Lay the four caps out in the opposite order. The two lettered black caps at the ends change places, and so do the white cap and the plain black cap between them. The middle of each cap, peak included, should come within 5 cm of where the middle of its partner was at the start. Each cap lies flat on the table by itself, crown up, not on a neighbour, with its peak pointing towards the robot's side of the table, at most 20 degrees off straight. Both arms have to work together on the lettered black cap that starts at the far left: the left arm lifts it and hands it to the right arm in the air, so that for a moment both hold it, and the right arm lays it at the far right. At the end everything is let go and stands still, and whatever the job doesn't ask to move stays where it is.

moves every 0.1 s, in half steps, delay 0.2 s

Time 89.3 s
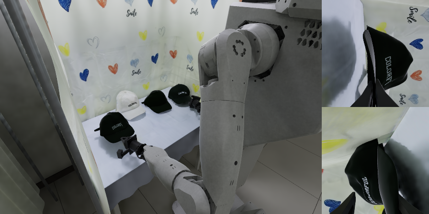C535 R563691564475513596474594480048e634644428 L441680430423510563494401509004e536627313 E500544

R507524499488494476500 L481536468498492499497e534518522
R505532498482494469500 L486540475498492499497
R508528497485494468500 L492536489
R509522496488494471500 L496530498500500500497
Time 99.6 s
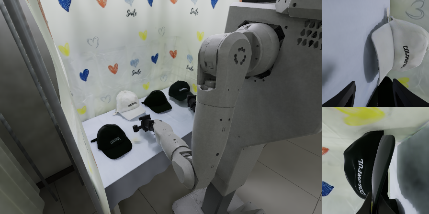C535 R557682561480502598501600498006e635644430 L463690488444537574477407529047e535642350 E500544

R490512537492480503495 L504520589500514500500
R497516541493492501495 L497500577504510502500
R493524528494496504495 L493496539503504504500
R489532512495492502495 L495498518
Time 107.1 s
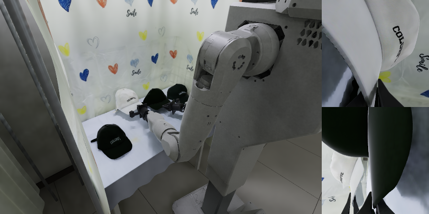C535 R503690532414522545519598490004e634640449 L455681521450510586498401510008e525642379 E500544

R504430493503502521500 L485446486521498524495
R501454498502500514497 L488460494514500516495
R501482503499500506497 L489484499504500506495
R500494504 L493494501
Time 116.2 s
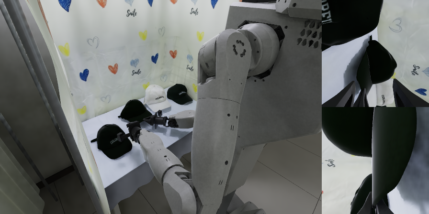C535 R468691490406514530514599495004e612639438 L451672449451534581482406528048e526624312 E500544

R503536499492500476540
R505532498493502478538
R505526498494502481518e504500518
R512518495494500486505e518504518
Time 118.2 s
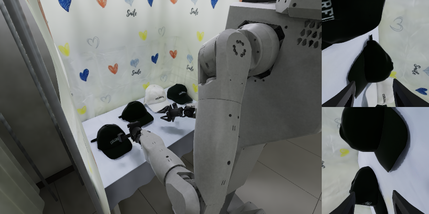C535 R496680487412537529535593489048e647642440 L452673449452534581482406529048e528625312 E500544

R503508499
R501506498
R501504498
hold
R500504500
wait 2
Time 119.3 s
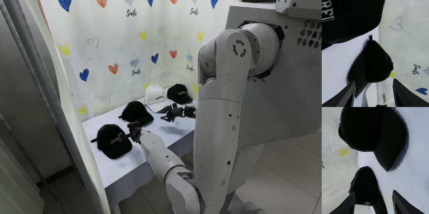C535 R496680487412537529536593489048e647642440 L452673449452534581482406529048e528625312 E500544

hold
hold
hold
hold
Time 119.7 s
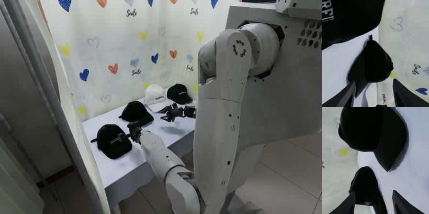C535 R496680487412537529536593489048e647642440 L452673449452534581482406529048e528625312 E500544

done
